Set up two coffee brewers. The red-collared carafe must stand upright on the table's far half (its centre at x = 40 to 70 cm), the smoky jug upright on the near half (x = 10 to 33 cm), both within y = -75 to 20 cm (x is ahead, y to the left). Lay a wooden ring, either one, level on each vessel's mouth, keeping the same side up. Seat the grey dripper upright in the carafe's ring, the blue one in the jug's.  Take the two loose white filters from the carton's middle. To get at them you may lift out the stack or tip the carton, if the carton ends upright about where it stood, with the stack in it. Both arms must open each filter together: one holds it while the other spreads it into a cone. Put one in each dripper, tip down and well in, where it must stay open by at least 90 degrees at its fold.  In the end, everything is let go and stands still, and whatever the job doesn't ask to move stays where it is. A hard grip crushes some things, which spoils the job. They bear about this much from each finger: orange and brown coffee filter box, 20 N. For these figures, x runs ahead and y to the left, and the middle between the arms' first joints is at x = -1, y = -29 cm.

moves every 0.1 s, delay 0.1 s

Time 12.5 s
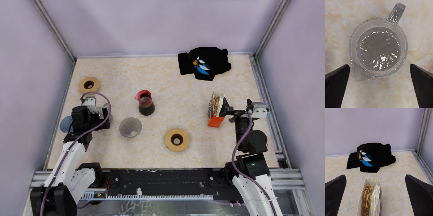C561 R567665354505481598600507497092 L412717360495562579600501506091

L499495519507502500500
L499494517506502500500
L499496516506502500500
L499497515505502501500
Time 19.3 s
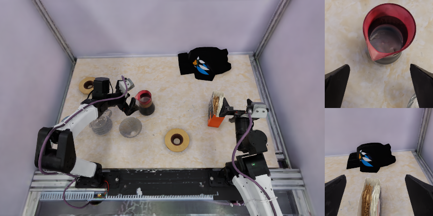C561 R567665354505481598600507497092 L458708380571552548557498418091

L512494499503507498500
L510494499502506498500
L509494499502505498500
L509494499502505498500
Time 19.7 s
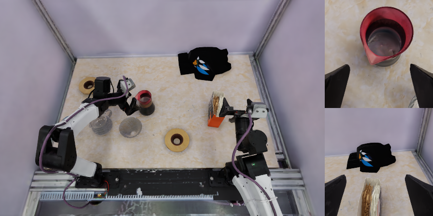C561 R567665354505481598600507497092 L460708380572552546555498416091

L508495499501504499500
L506496499501503499500
L503498500
hold
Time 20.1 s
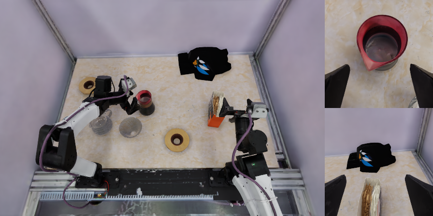C561 R567665354505481598600507497092 L462706380575550544551499414091

L499502499
L499502499
L499502499
L499502499
L499502499
L499502499
L499502499
L499502499
hold
L508507504
L515512508
L516513508
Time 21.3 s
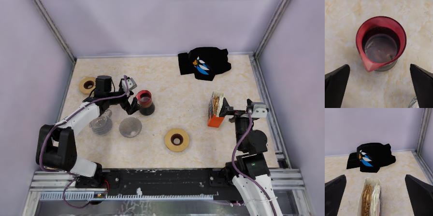C561 R567665354505481598600507497092 L463707380575550543550499413091

L515512511
L512506513501496500500
L511504515502496500500
L508502512501496500500
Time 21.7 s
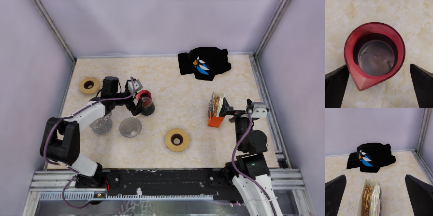C561 R567665354505481598600507497092 L468712381576551541548498413091

L506499513502496500500
L506497513502496500500
L507497513502497500500
L508498513502497500500
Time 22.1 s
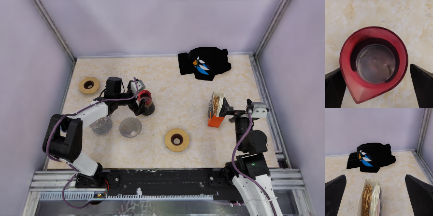C561 R567665354505481598600507497092 L470714382575551541549498413091

L507498513502497499500
L506497513502497499500
L505495512502497499500
L503493511502497500500
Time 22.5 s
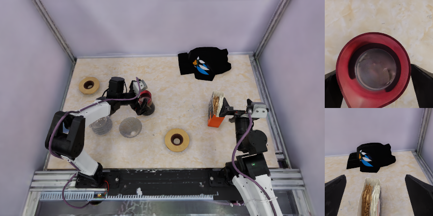C561 R567665354505481598600507497092 L472716384576551541549497413091

L502492509502497500500
L501493509502497500500
L501494507502497500500
L501494507502497500500
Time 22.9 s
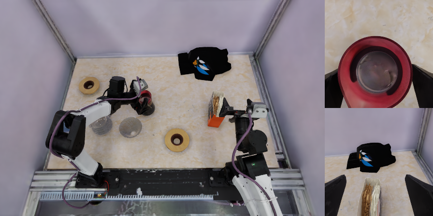C561 R567665354505481598600507497092 L473716384575551541549498413091

L501495506501497500500
L500495505
L499497503
L499500501
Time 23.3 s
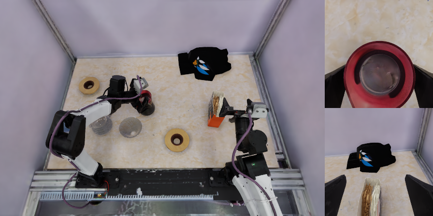C561 R567665354505481598600507497092 L473714386574551544551499414091

L500500500
hold
L500500500500500499460
L500500500500501499460
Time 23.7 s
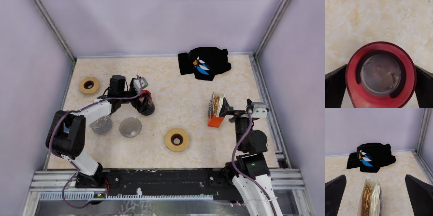C561 R567665354505481598600507497092 L473714386574551544552499414086

L500500500500501500460
L500501499500501500460
L500501499500501500460
L500501499500501500460
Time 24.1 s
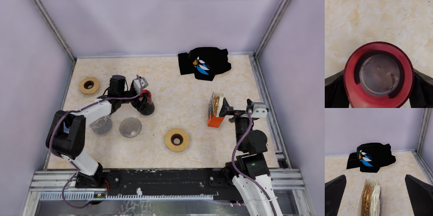C561 R567665354505481598600507497092 L473714386574551544552499414072

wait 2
L500498499
L500495499
L504486501500500500490
L508477503500499500490
L521477510501496500490
L533481516502493499490
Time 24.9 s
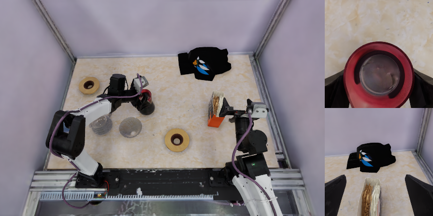C561 R567665354505481598600507497092 L474712387574551544552498414072

L538488518501490499490
L539496521500488500490
L537494526501485499490
L536488530503485499490
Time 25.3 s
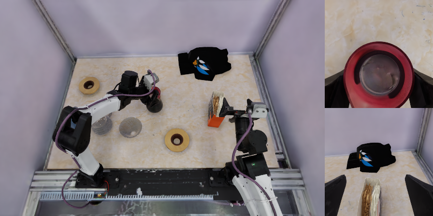C561 R567665354505481598600507497092 L486712389572553545555497416072

L525485526504487498490
L521486524505488497490
L517489521504489497490
L519491520504490497490
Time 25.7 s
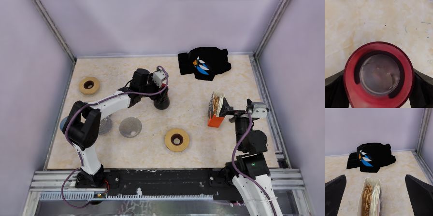C561 R567665354505481598600507497092 L494712395567554551562498421072

L521490518505491497490
L516486515505493497490
L509489512505494497490
L504492511505495497490
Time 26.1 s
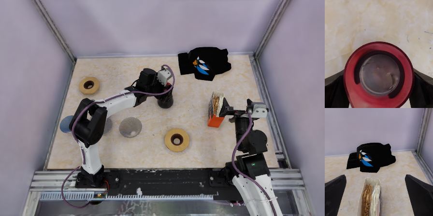C561 R567665354505481598600507497092 L499714397564555554565498424072

L503495510505496497490
L503496508504496497490
L502499507504497498490
L501501505503497498490
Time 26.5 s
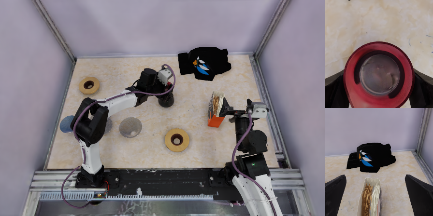C561 R567665354505481598600507497092 L500714399564553556566499425072

L501502504503497499490
L500502503502497499490
L499502502502497499490
L499502501501497499490
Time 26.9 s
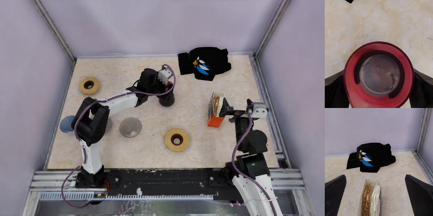C561 R567665354505481598600507497092 L500714400564552556566499425072

L498502501501497500490
L498502500501497500490
L498502500
L499502499
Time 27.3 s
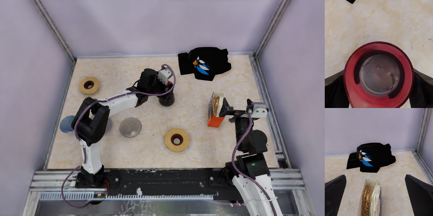C561 R567665354505481598600507497092 L500714400564551558567499426072

L499502498
L499502498
L499502498
L499502498
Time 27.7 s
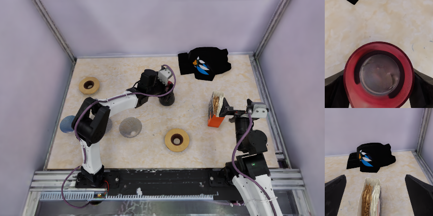C561 R567665354505481598600507497092 L500714401563550559569500427072

L499502498
L499502497
L499502498499501500521
L499502498499501500521
L499502498499501501520
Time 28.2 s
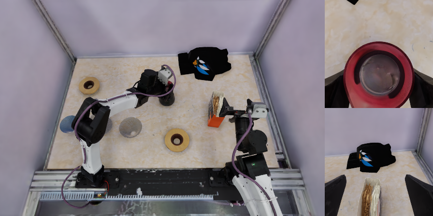C561 R567665354505481598600507497092 L500714400563550559569500427080

hold
L500498500
L501497500
L501497500
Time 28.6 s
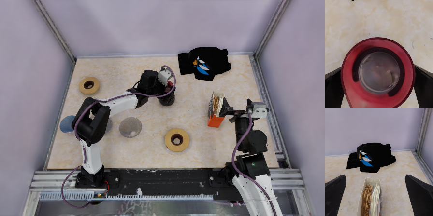C561 R567665354505481598600507497092 L500716400563551559569499427091

L501496501
L501496501
L494490495
L487484488
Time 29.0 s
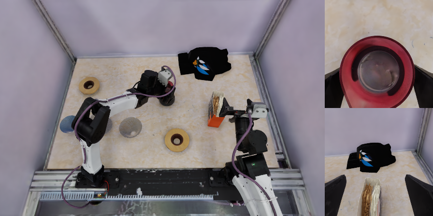C561 R567665354505481598600507497092 L500716399563552558568499427091

L479477482
L473472477
L476462481
L478459485
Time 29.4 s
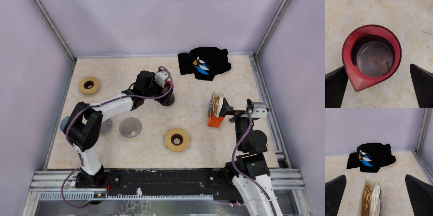C561 R567665354505481598600507497092 L496709394564551558567499426091

L485459484498500502500
L493459480496502505500
L501468472495504507500
L506477463494506509500
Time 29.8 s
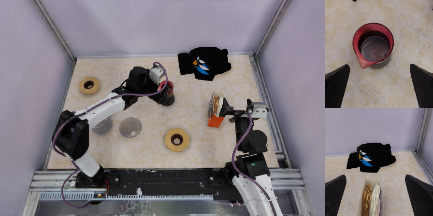C561 R567665354505481598600507497092 L492697389564552557567499426091

L507491456493507511500
L506504455492507513500
L504509459493505513500
L502510462494504512500
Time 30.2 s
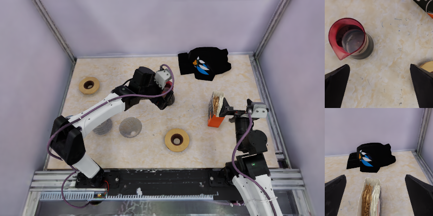C561 R567665354505481598600507497092 L497694376564561546560499420091

L503514464496504511500
L503517466496504510500
L502521469497503510500
L500530468496503510500
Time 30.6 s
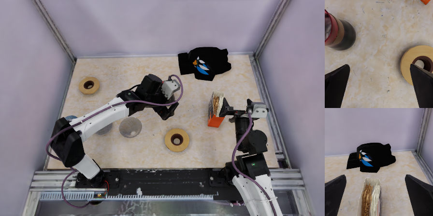C561 R567665354505481598600507497092 L500698364561569538553499415091

L498538468495503511500
L498539471495502510500
L498529480497500508500
L498527484497499507500
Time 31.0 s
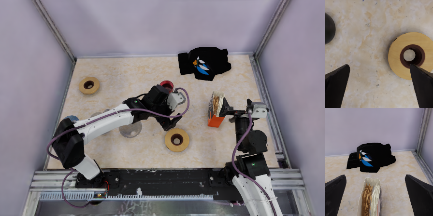C561 R567665354505481598600507497092 L502706354558575531547500412091

L499526488497499506500
L499528488497499506500
L499528489497499506500
L499526491497498506500
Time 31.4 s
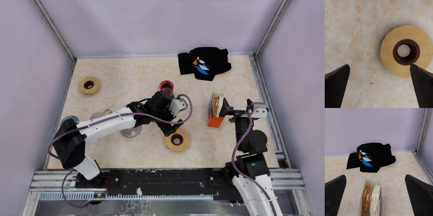C561 R567665354505481598600507497092 L503710349556578528545500410091

L500523494498498505500
L500521495498497504500
L499521495498498504500
L499521495498498504500
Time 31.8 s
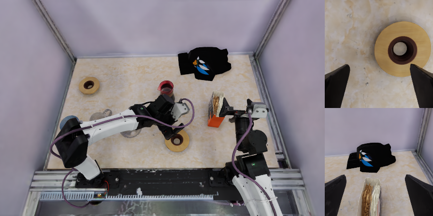C561 R567665354505481598600507497092 L503713346554580525543499410091

L499520496499498504500
L499518497499497503500
L498516499499497503500
L498514501499497503500
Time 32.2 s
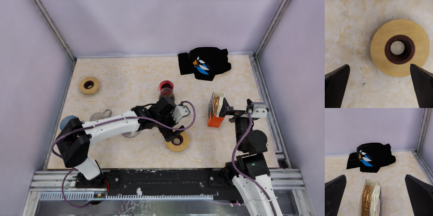C561 R567665354505481598600507497092 L504715345553581524542499409091

L498513501499497503500
L498513501500497502500
L498512502500497502500
L498511501500497502500
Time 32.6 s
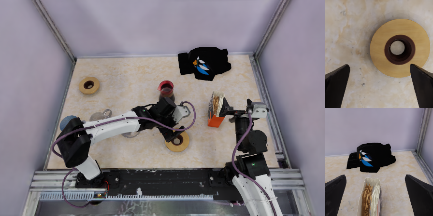C561 R567665354505481598600507497092 L503716345553581524543499410091

L498507501
L499503500
hold
hold
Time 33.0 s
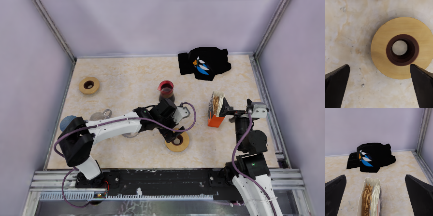C561 R567665354505481598600507497092 L503719345551582525545500411091

hold
hold
L503510501500501500471
L505519502500501500471
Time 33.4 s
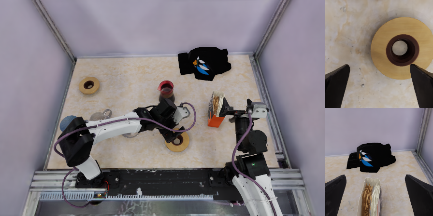C561 R567665354505481598600507497092 L503719345551582526545500411087

L506520502500501500479
L506522502
L507517503
L508514504
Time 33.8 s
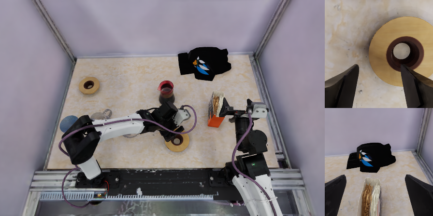C561 R567665354505481598600507497092 L504725345550583525545500411063

L507510503
L506509502
L505508502
L504510502
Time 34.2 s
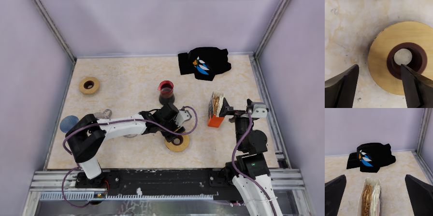C561 R567665354505481598600507497092 L505728346551582525545500411063

L503512502
L503512502
L503510502
L503506502
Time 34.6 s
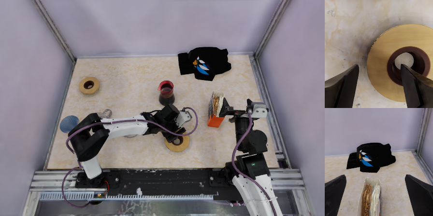C561 R567665354505481598600507497092 L506731346551582525545500411063

L502504501
L501502501
L500502500
L500502500
